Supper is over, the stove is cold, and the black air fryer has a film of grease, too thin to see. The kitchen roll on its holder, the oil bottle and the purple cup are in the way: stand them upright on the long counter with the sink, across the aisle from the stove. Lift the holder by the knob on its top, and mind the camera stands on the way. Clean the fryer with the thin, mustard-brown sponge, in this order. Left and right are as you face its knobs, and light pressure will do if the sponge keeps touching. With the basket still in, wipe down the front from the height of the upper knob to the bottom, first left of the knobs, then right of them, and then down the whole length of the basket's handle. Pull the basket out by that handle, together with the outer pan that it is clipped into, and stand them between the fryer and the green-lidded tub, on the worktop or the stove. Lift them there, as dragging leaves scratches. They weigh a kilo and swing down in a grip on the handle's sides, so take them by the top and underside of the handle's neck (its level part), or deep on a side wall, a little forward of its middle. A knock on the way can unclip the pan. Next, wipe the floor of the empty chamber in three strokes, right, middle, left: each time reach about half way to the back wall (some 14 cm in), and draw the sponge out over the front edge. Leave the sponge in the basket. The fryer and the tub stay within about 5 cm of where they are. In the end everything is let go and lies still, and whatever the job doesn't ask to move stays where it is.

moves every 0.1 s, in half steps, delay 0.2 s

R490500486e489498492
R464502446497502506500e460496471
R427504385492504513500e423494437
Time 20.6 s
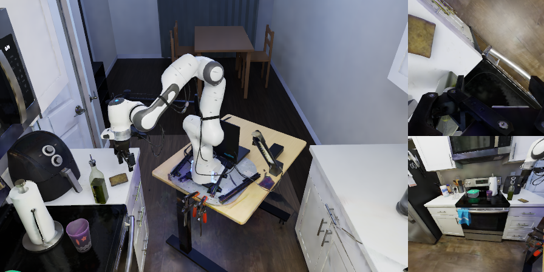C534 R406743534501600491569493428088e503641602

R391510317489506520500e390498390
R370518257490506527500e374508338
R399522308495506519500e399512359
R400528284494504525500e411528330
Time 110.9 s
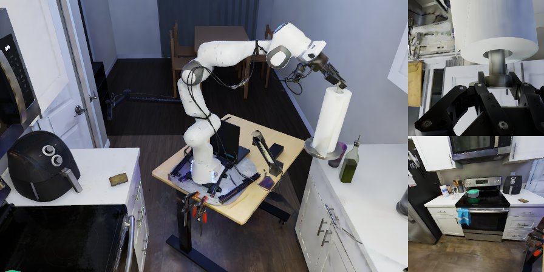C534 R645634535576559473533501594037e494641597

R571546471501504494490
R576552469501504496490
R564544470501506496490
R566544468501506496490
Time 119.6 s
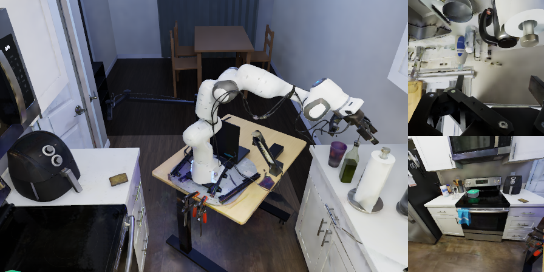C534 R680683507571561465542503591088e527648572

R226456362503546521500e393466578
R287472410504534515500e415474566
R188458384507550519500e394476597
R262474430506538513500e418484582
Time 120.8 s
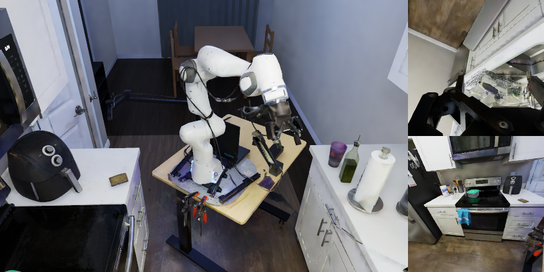C534 R576662462525577441585512551088e497641599

R271510593517538495500e484542627
R266516621518540491500e496554639
R318518601513532492500e500546613
R337520612512528490500e509554613
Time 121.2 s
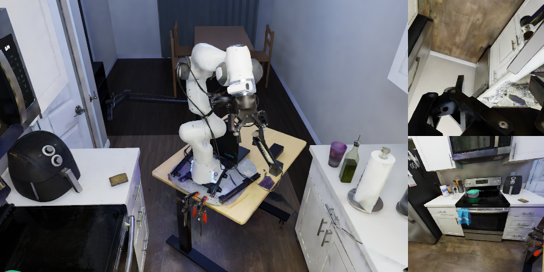C534 R542660469514582444593509536088e493644614

R374526606510524489500e513552599
R403528586507520491500e514544579
R438524557503514492500e509532556
R467520531501508494500
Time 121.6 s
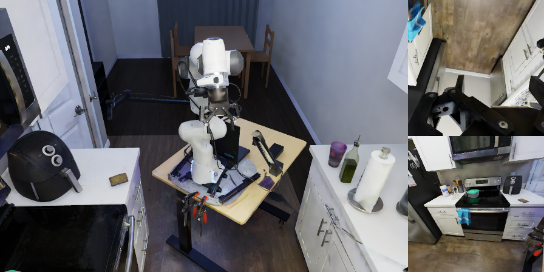C534 R514660486508586450598503521088e494650629

R484520514501506496500
R487518506
R485516504
R485512504
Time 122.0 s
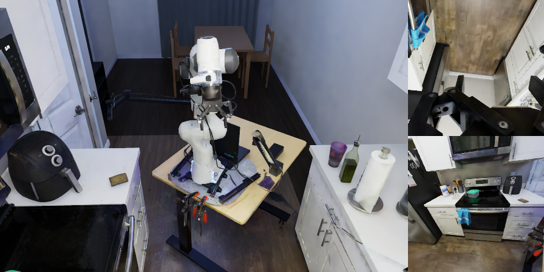C534 R510661491508587451598502518088e495653634

R487510504
R491504503
R496502501
hold
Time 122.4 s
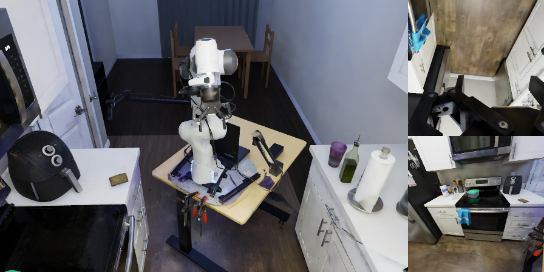C534 R509663491507587452599501517088e495653634

R501498496
R503498494
R503498494
R503498496
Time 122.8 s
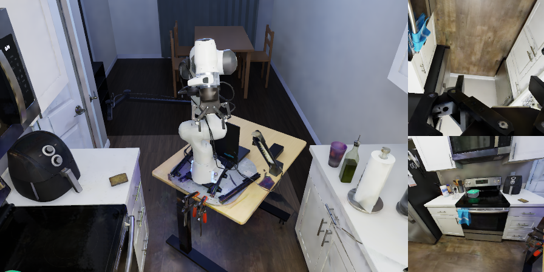C534 R508663492508587451599500516088e495654635

R503500496
hold
R495504493e503498496
R479518480502504500500e512492490
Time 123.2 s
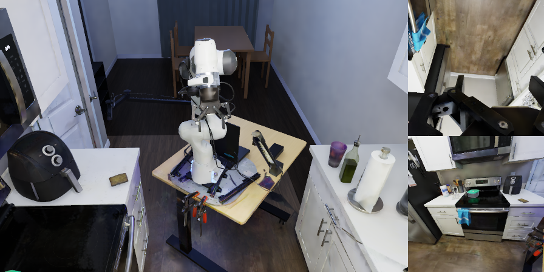C534 R508663492508587451599500516088e495654635

R449538462504512501500e525486480
R412564444506520501500e542478464
R371590429508526499500e555470448
R332616425510532500500e564464431
R294638435512538500500e564460415
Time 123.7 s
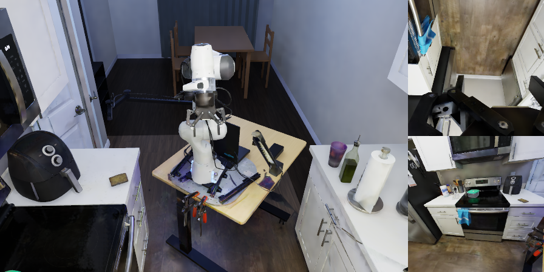C534 R501668487504587451600499508088e499653632

R258658456512542500500e558460400
R324616476510530500500e536470423
R308626500511532498500e527472417
R287640531509538497500e516474409
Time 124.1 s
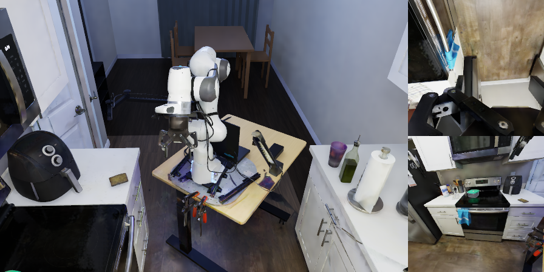C534 R470689478495590456599498486088e508648622

R333608532506528499500e511480431
R303636566509536497500e501480419
R289654602509542497500e488480411
R339618586508532499500e487486431
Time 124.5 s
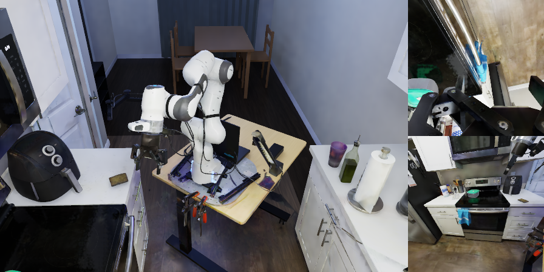C534 R440708482489591461594497466088e511644610

R327640625509536497500e473486425
R331650658509542495500e459488425
R375614626507530497500e466492444
R377630661509534495500e454494444
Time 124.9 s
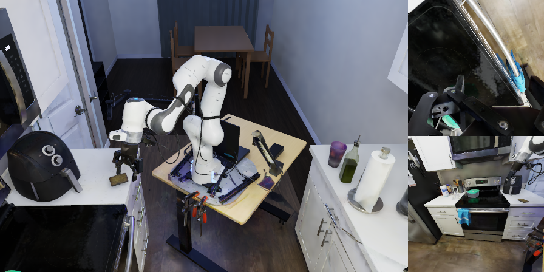C534 R412729499482593468583497445088e509642599

R392634681509538495500e443496451
R399646717511544496500e434498453
R434608662509530495500e446500467
R455602655509526495500e445500475
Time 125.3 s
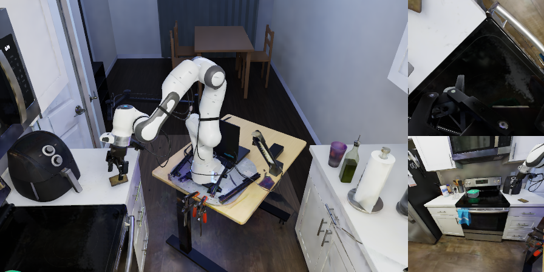C534 R392749526478595476568497427088e503641591

R472588641507524497500e448502484
R479586645507524497500e449504488
R490576630507520497500e455504493
R496554588505512497500e466504495
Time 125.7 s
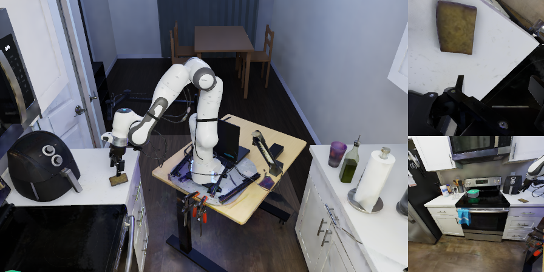C534 R384763550477596483554498416088e495640588

R500528540e480502497
R499510508
R499500494502494500500
R500496490502492500500
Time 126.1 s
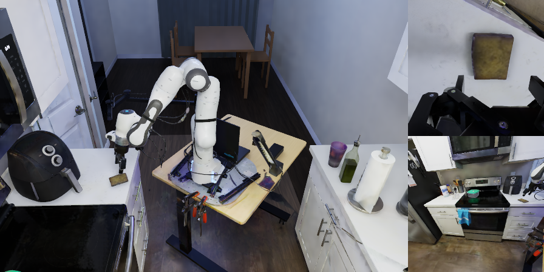C534 R383773568477597488543499410088e490641587

R500496490502492500500
R500496490502492500500
R499496492502494500500
R499496496
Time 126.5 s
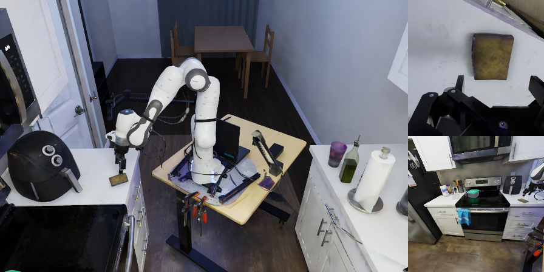C534 R383774568477597488543499410088e489641587

R496496499
R495496503
R497498504
hold
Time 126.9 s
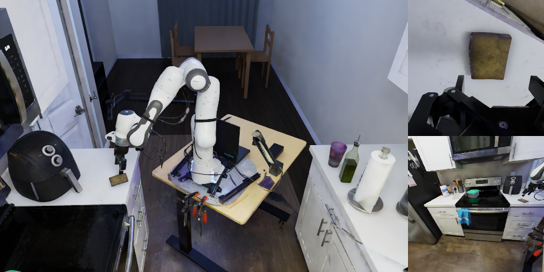C534 R384773567477597488545500411088e489641586

hold
hold
hold
R496522497
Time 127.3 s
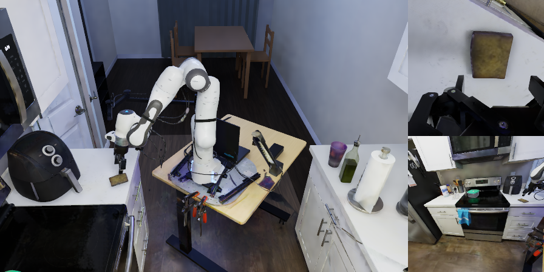C534 R383773567477597488545500411088e489641586

R490544496
R485562494
R479570491
R478566488
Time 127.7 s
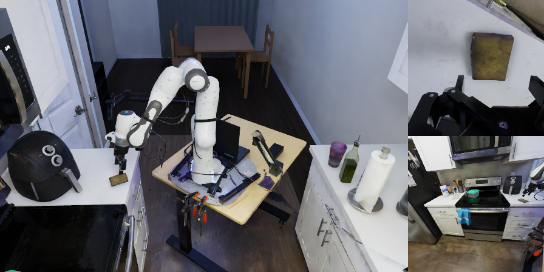C534 R383775568477597489546501411088e488641586

R478558484
R480548485
R482540485
R486532488
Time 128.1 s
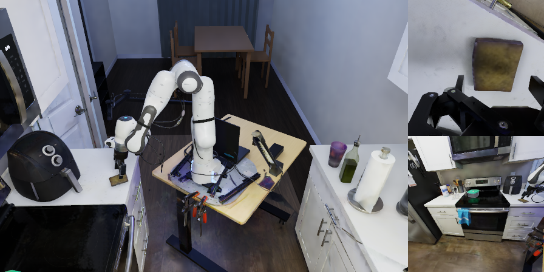C534 R382783568478597489546501411088e479643584

R488530488
R488528488
R490528488
R489526490
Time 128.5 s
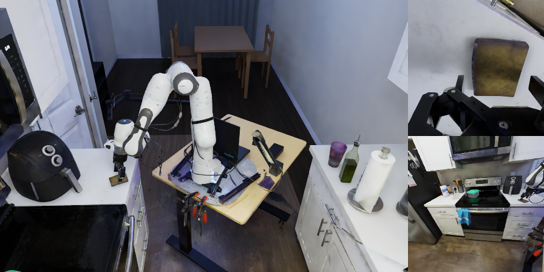C534 R380787567478597489546500411088e475644583

R491520493
R493516495
R493510495
R495508495
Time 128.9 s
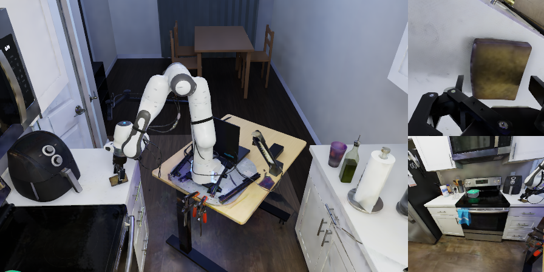C534 R380789566479597489546500411088e472645582

R495508495
R495508495
R497508495498502502460
R499506496500502502460
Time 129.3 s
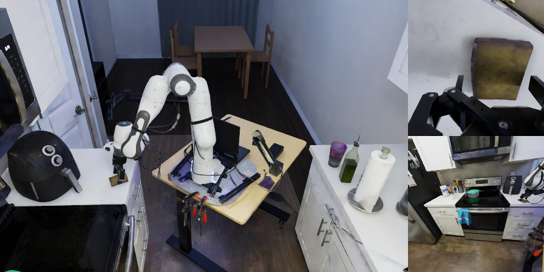C534 R379790566478597489546500411088e471646582

R498504498500500502460
R498500498500500500460
R500500500500500500460
R500500500500500500460
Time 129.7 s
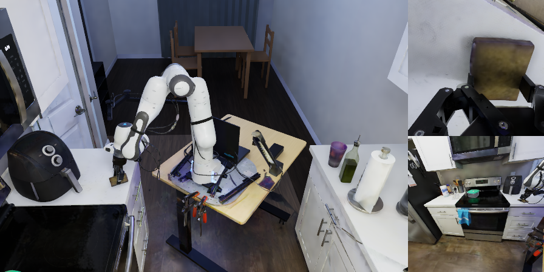C534 R379791566477597488545500411062e470646581

R502500500500500500460
R502500500500500500460
hold
hold
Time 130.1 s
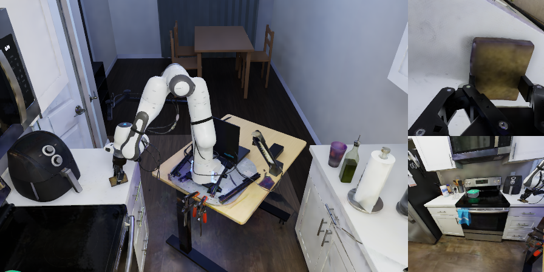C534 R379791565477597488546500411061e470646581

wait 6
R500476500
R500454500
R493424491502492498490
R489400482503484496490
R479382466507474495490
R470374457509464493490
R465376452513458492490
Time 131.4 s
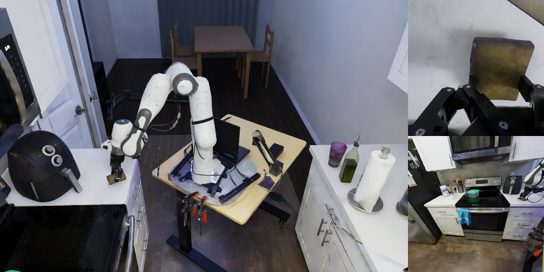C534 R377783563477597488551501414061e475644583

R461378451516456490490
R458384455518454491490
R454386456519452493490
R467420477515464494490
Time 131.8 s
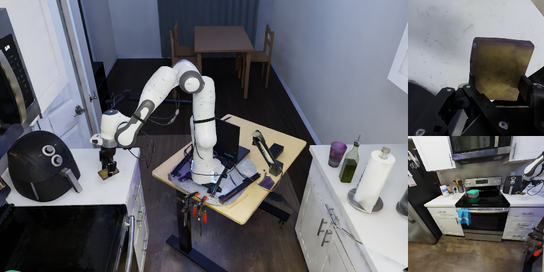C534 R371766553482598487568503427061e481642584

R481452495513480496490
R492484513511490496490
R499500522511496496490
R499502522509498495490
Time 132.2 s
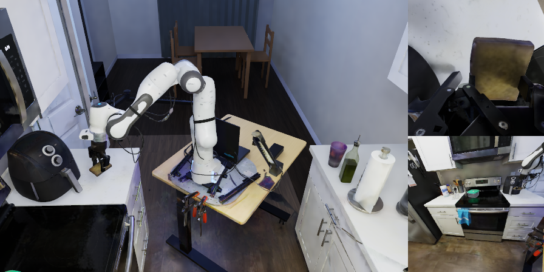C534 R367753546485598488579505439061e482642583

R499500522509498497490
R497496520507500497490
R496496515
R496496512
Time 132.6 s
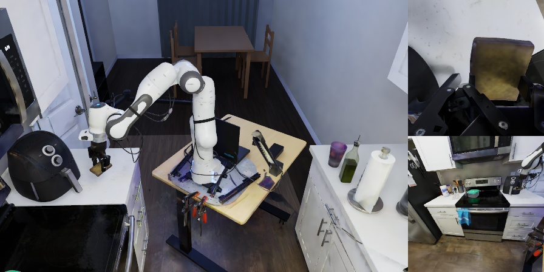C534 R367754547487599490581505442061e481643583

R497498506
hold
hold
hold
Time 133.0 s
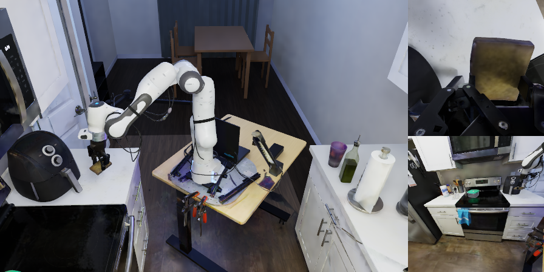C534 R366753549487599492581506441061e481643583

hold
hold
hold
hold
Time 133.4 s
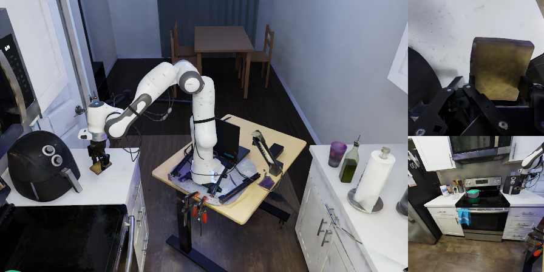C534 R366753549487599492580505441061e481643583

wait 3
R502502498502498500490e500500500
R502504498506492501490e498500498
R504508499512484500490e495502495
R504512499520476499490e489504492
R504514501527466498490e483504489
R497516504535458497490e478506486
R493514507541450496490e472508483
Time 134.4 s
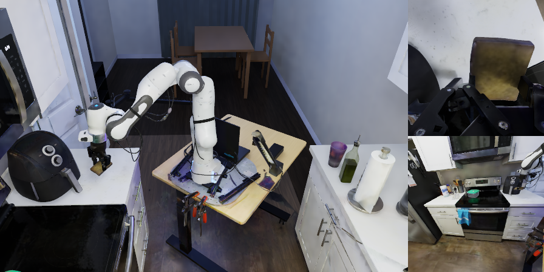C534 R367754550488599498585510448061e480643583

R484512510547444497490e469510481
R476508512553438498490e467512477
R468502513557436499490e466514474
R457492514561434497490e464516472
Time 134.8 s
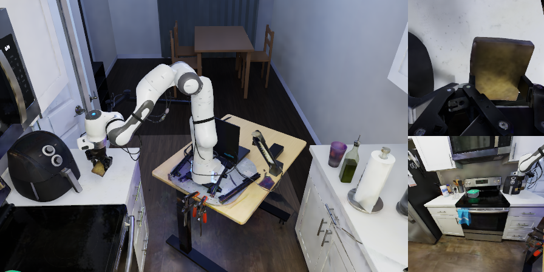C534 R367756551487598514593517468061e478644581

R447482514565434498490e465516468
R436472510569434501490e465518466
R426462505570436503490e465518464
R422454494570438505490e467520464
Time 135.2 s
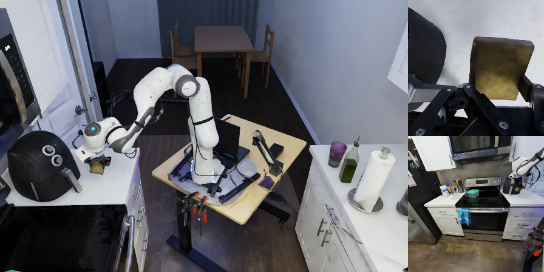C534 R361754554475587542597523510060e474645577

R420446483568442507490e469520465
R419438473566446508490e473520465
R423434464563450510490e475520466
R430434457559456509490e479518466
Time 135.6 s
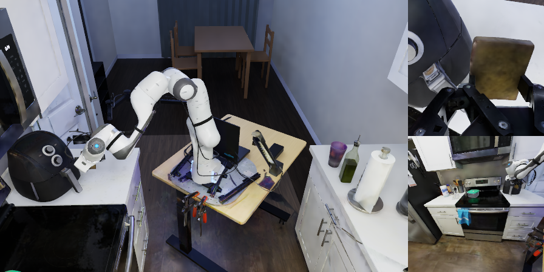C534 R350746554454566559587519546060e470648573

R437438452555460509490e481518467
R447444451547466507490e482516471
R457454455541472507490e486514473
R467466464532480505490e487512478
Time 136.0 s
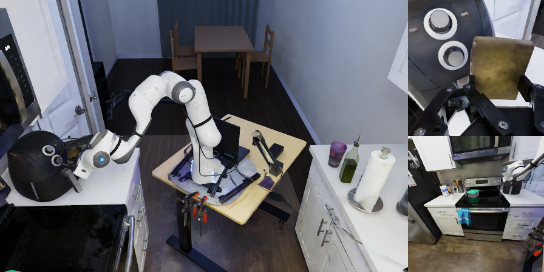C534 R339735547436543563573509568060e467650569

R477480476524486502490e490510484
R486494488515492496490e492508489
R493504495511496496490
R498506500507498493490
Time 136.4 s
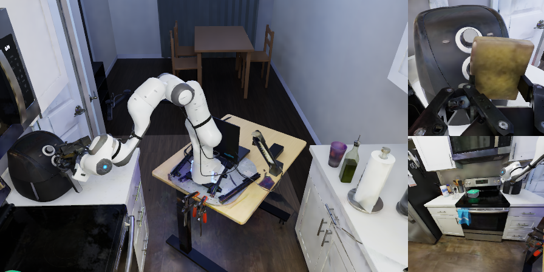C534 R335729542427530561565503576060e466651566

R500508500507498493490
R500510500505498493490
R500510500505498493490
R502510498505500495490
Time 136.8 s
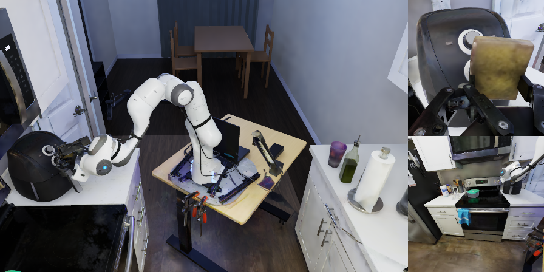C534 R334728542427529561564502576060e466651566

R502508498
R502506498
hold
hold
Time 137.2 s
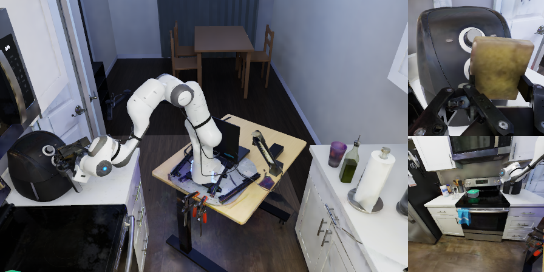C534 R334729541427529561564499577060e466652565

hold
hold
R504502503
hold
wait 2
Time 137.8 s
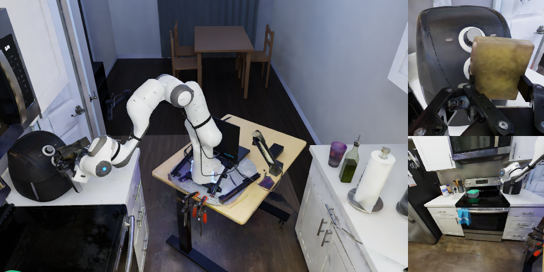C534 R334729542427529562564498577060e465652565

hold
hold
R479490493
R455482487
R430476481
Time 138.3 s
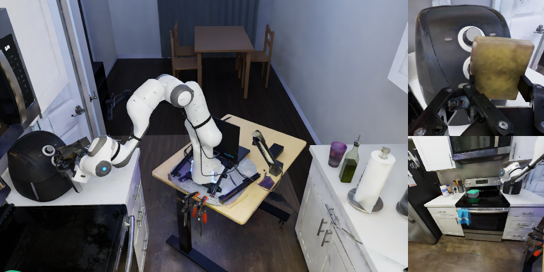C534 R334729542427530562564498576060e465652565

R412474478
R416482481
R408484479
R402484477496500497490
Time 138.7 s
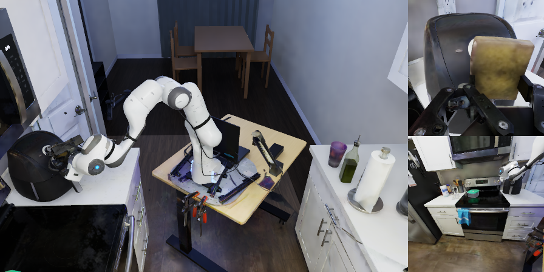C534 R328725540427529562564498576060e463654563

R408486477
R402484477
R399482476
R408486477
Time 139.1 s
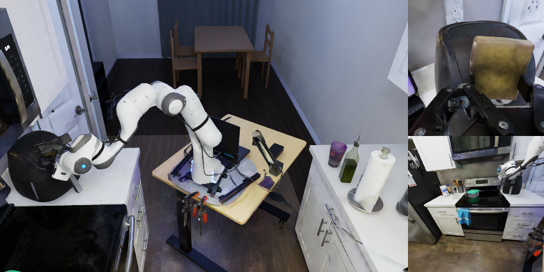C534 R316720537428529563565498576060e456660560

R406486477498500500490
R404486477
R410492482
R416498491
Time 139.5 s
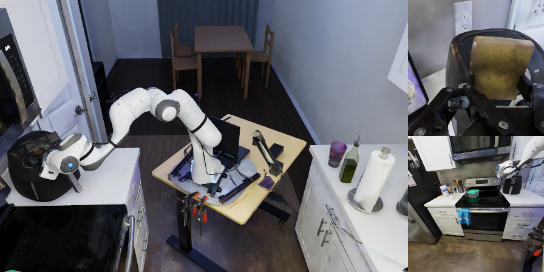C534 R307717534428530563566498575060e450666557

R431510501
R444520511
R453528517
R460530520
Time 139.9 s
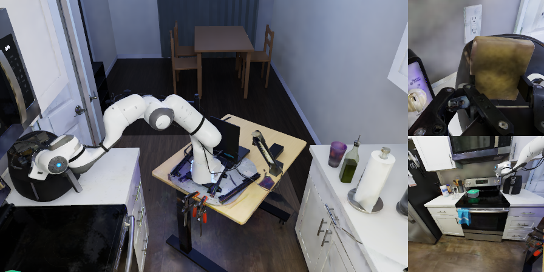C534 R296716532428530563566497575060e443675554

R467522515
R474514510
R494518515494498497490
R510530524491498493490
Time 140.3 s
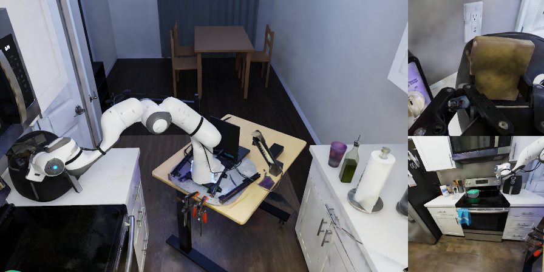C534 R293719533429530564566497575060e440679554

R526544528486498486490
R539556533483498479490
R546574528478498472490
R551592522477500466490
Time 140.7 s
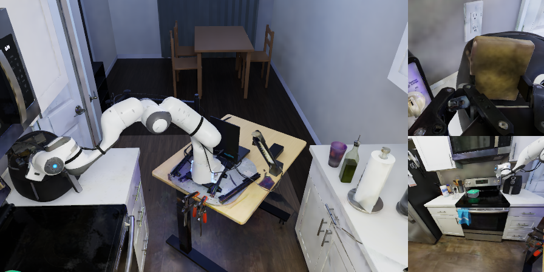C534 R293719533429532563566498575060e440678555

R546604515477500466490
R541612512479500468490
R535618510482500473490
R531620509485498477490
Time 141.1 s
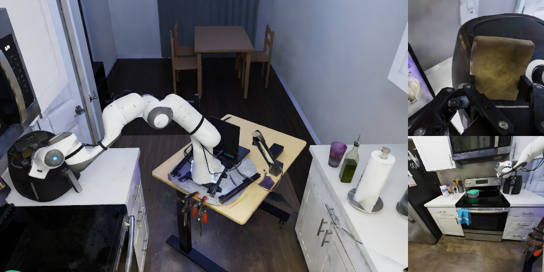C534 R297723534433543561566498575060e441675557

R527614510490498484490
R521604509493498493490
R517592507
R517590507495500503490
